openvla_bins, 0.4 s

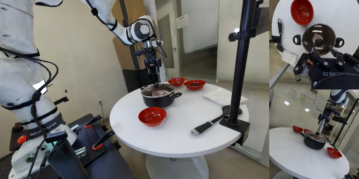R 138 -117 703, 22 92 33, -59 -14 80, 75. Camera 399, -23 -92 -33

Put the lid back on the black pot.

done
